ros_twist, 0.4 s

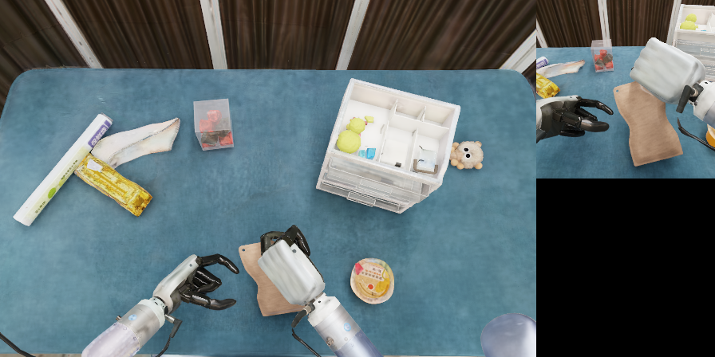R 385 -57 163, 57 1 -82, 40 87 29, 15, tips -20 101 110, -38 116 135, -37 82 86, -50 86 73, -62 84 60. L 296 48 126, -2 -100 -5, 88 1 -48, 60, tips 6 88 127, 22 138 143, 25 85 86, 40 87 72, 54 84 62. Camera 232 -14 857, 36 0 -93, 4 -100 1

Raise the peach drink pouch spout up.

right_twist: {linear: {x: -0.015, y: -0.017, z: 0.111}, angular: {x: 0.03, y: -0.31, z: 0.00}}
right_gripper: {position: 0.000}
right_thumb: {thumb_x: 0.000, thumb_y: 0.000, thumb_z: 0.000}
right_index: {index_x: 0.000, index_y: 0.000, index_z: 0.000}
right_middle: {middle_x: 0.000, middle_y: 0.000, middle_z: 0.000}
right_ring: {ring_x: 0.000, ring_y: 0.000, ring_z: 0.000}
right_little: {little_x: 0.000, little_y: 0.000, little_z: 0.000}
left_twist: {linear: {x: 0.000, y: -0.024, z: 0.000}, angular: {x: 0.00, y: 0.00, z: 0.00}}
left_gripper: {position: 0.057}
left_thumb: {thumb_x: 0.000, thumb_y: 0.000, thumb_z: 0.000}
left_index: {index_x: 0.000, index_y: 0.000, index_z: 0.000}
left_middle: {middle_x: 0.000, middle_y: 0.000, middle_z: 0.000}
left_ring: {ring_x: 0.000, ring_y: 0.000, ring_z: 0.000}
left_little: {little_x: 0.000, little_y: 0.000, little_z: 0.000}
